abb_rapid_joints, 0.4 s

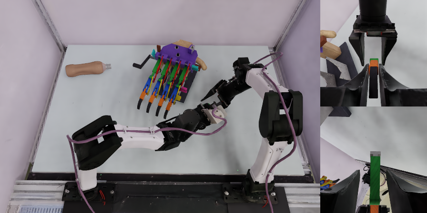R joints 3 112 83 -56 -38 47, 345 -162 105, 3 62 -79, -67 -58 -47, 43. L joints -65 108 63 33 -21 23, 287 -146 166, 70 -69 -19, -68 -58 -45, 14. Camera -174 18 958, 51 2 -86, 2 -100 -1
T_ROB_R: MoveAbsJ [3.2,112.1,82.8,-56.5,-38.0,47.3], vmax, fine, tool0;
T_ROB_R: g_MoveTo 43.2;
T_ROB_L: MoveAbsJ [-65.0,107.7,62.7,32.8,-20.9,23.3], vmax, fine, tool0;
T_ROB_L: g_MoveTo 13.7;

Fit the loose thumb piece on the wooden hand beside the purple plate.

T_ROB_R: MoveAbsJ [4.2,112.3,80.8,-54.3,-37.5,49.6], vmax, fine, tool0;
T_ROB_R: g_MoveTo 44.2;
T_ROB_L: g_MoveTo 0.4;
